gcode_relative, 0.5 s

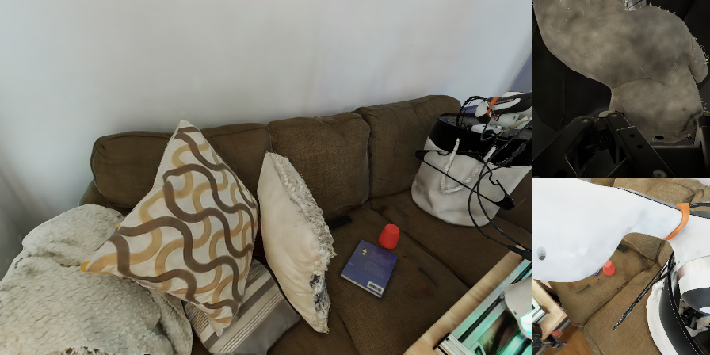R 408 -619 273, -9 15 -98, -97 -22 6, 50. Camera 85 724 881, 68 -45 -58, -52 -85 6

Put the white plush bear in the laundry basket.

G91 G1 X-0.6 Y0.2 Z-0.6 A0.2 B0.1 C-0.4 S64.6
